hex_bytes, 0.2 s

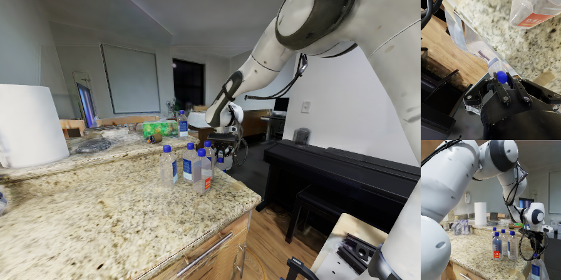R 65 339 713, 0 100 0, -98 0 19, 31. Camera 363, 0 29 96, 100 -2 0

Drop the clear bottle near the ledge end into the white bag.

800800800800800800EE1
